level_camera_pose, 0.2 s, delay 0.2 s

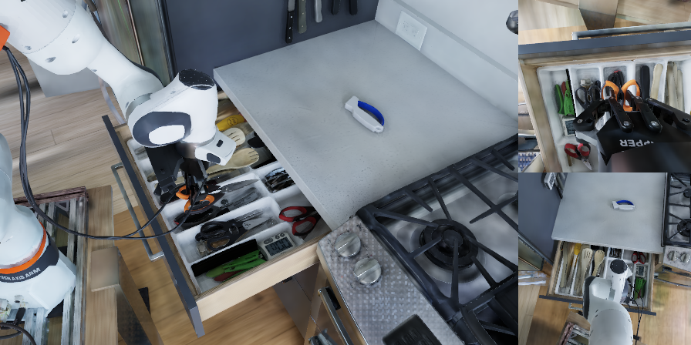R -166 837 653, -13 99 -5, -42 -1 91, 31. Camera 798, 0 75 66, 100 0 0
R459709413487599495458499591031

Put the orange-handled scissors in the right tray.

R457717412487599494459500591000
